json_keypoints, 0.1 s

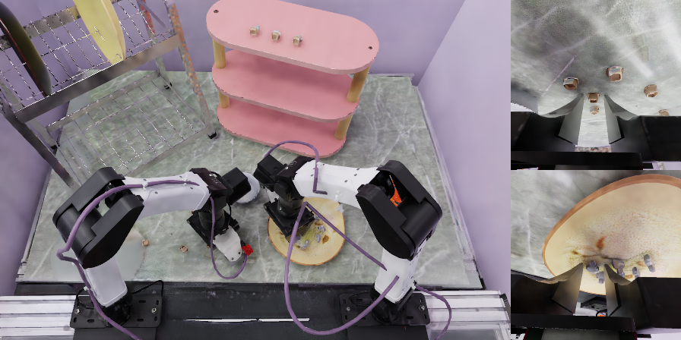R 187 -111 20, 0 -1 -100, 53 -85 1, 35. L 217 116 15, 0 1 -100, -66 75 1, 35. Camera -174 7 947, 51 -2 -86, -1 -100 1
{"right": {"points": [186.8, -109.5, 140.0, 172.1, -87.3, 19.8, 201.0, -133.9, 20.2]}, "left": {"points": [217.2, 114.9, 135.4, 198.5, 136.5, 15.6, 235.0, 95.1, 15.2]}}

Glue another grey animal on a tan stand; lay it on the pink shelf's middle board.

{"right": {"points": [186.8, -109.5, 139.7, 172.8, -88.2, 19.5, 200.5, -132.9, 19.9]}, "left": {"points": [217.2, 114.9, 135.4, 199.6, 135.3, 15.6, 234.0, 96.3, 15.2]}}
